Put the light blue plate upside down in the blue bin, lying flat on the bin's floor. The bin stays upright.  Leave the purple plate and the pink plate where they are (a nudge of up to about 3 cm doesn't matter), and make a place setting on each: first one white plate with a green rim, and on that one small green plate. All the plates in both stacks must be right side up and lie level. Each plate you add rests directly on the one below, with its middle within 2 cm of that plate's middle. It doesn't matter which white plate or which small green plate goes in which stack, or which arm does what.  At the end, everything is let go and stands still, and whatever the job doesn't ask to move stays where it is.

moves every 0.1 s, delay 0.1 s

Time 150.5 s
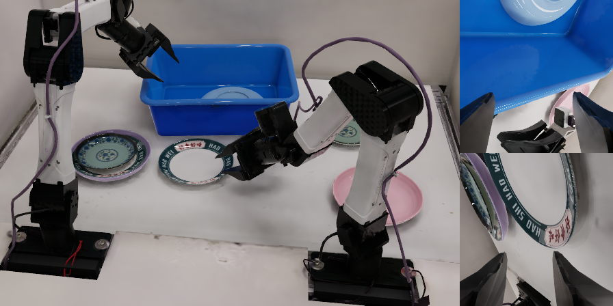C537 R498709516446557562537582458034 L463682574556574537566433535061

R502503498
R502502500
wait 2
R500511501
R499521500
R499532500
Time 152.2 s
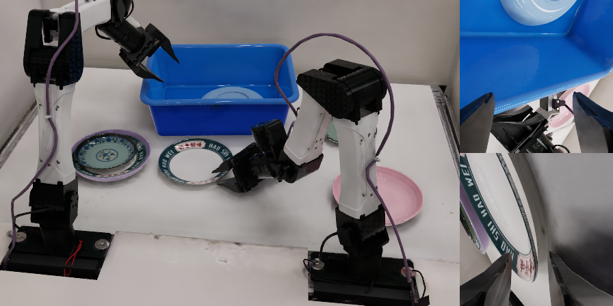C537 R495721520444555562536584459024 L463682574556574537566433535061

R493506508498501498500
R495506505498501498500
R496506504498501498500
R496506504
R496506504
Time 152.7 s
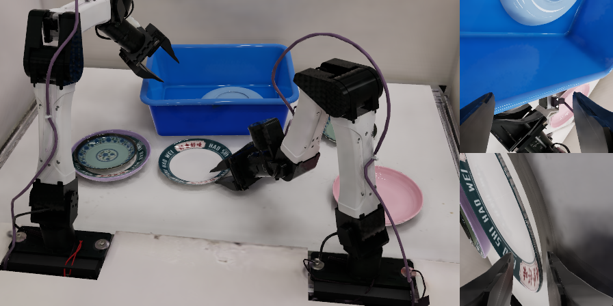C537 R494721521444555562536583458024 L463682574556574537566433535061

R496506503
R498505501
R500506499
R501505498
R501505498
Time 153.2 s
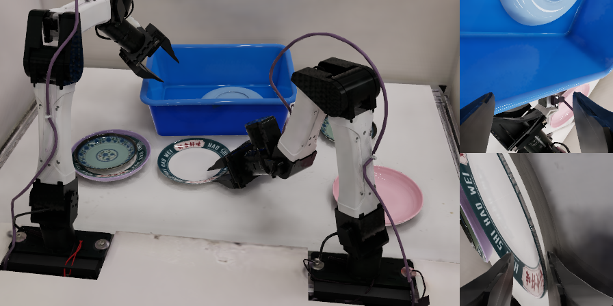C537 R493721523445555562536583458023 L463682574556574537566433535061

R502505498
R502505498
R502505497
R502505498
R502505498
R502505498
R502504497499500498493
R503504497499500498493
R505503495499500499478
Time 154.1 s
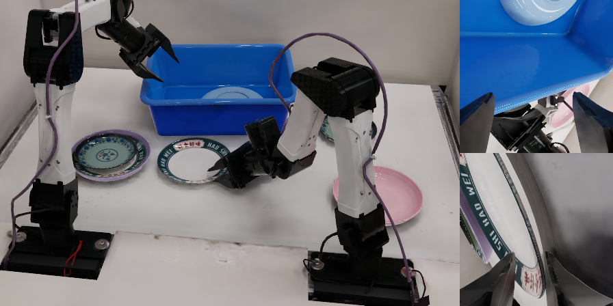C537 R493722522446557562537582457016 L463682574556574537566433535061

R506500494500500499483
R505495494501500500491
R505493494501500500495
R505481490504500502495
R505469486506500505495
